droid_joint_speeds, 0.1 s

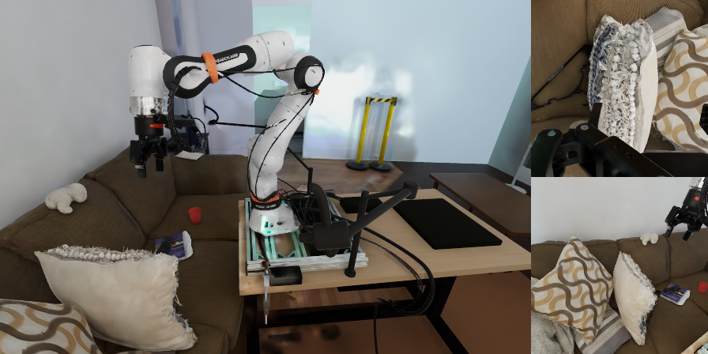R joints 9 -34 18 -138 20 114 30, 350 242 678, 7 21 -97, 21 95 22, 89. Camera 77 950 992, -8 -90 -43, -100 9 0

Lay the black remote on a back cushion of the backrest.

[-0.16, -0.01, 0.00, -0.19, -0.11, 0.15, 0.13, 0.00]
